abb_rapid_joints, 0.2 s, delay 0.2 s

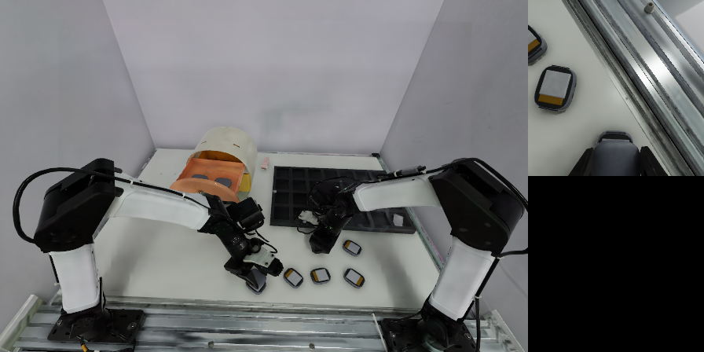R joints 39 104 57 -34 -3 -19, 256 -181 18, 9 15 -98, -85 53 0, 66. L joints -61 108 66 -29 32 55, 113 12 58, -33 -48 -81, -84 54 2, 40. Camera -174 2 672, 75 1 -66, 2 -100 2
T_ROB_R: MoveAbsJ [38.8,103.6,57.4,-34.1,-3.0,-18.9], vmax, fine, tool0;
T_ROB_R: g_MoveTo 66.3;
T_ROB_L: MoveAbsJ [-61.0,108.3,66.3,-29.5,31.8,54.7], vmax, fine, tool0;
T_ROB_L: g_MoveTo 40.4;

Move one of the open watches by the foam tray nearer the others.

T_ROB_R: MoveAbsJ [38.8,103.4,57.6,-34.4,-3.0,-18.9], vmax, fine, tool0;
T_ROB_R: g_MoveTo 66.5;
T_ROB_L: MoveAbsJ [-61.0,109.4,65.0,-26.9,31.9,54.7], vmax, fine, tool0;
T_ROB_L: g_MoveTo 35.1;
